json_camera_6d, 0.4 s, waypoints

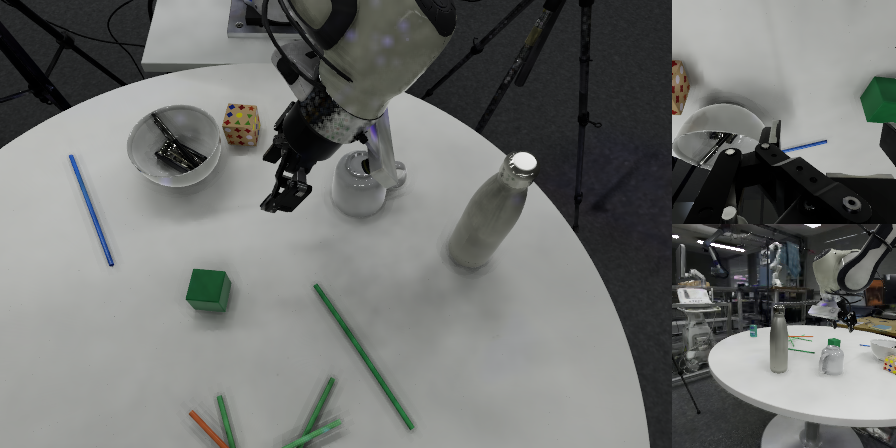R -98 -58 650, -54 43 72, 5 87 -48, 80. Camera 688, 1 -47 -88
{"arm": {"position": [-0.098, -0.058, 0.650], "rotation": [0.839, 0.227, 0.494, 0.048, 0.874, -0.483], "gripper": 0.080}}

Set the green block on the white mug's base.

{"arm": {"position": [-0.177, 0.041, 0.615], "rotation": [0.993, 0.110, 0.049, -0.074, 0.880, -0.469], "gripper": 0.080}}
